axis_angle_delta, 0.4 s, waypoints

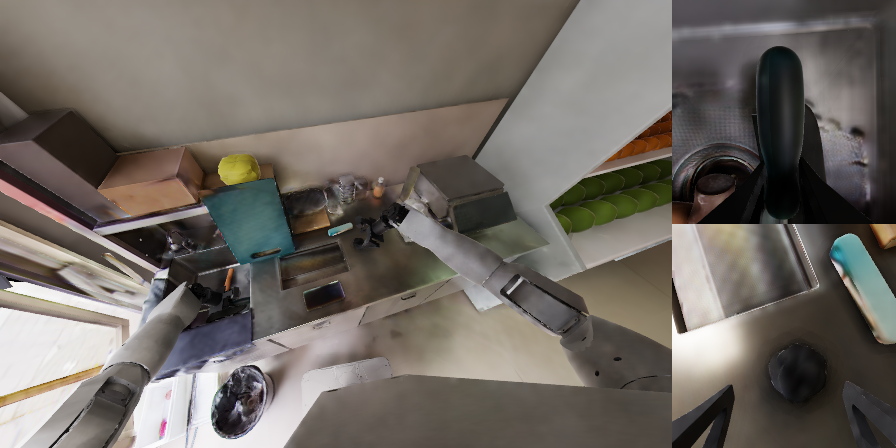R 606 -139 69, 11 52 -85, 98 -20 0, 80. L 481 492 -141, 1 -34 -94, -100 -7 1, 24. Base. Head -8 52. Camera 167 52 778, 60 -9 -79, -15 -99 0

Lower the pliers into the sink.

right position: 0.0 -0.1 -0.5; rotation: -0.99 0.11 0.07 1.7; gripper: 8.1
left position: 0.1 0.0 0.1; rotation: -0.13 0.94 0.31 0.4; gripper: 4.7
base: 0.0 0.0 0.1
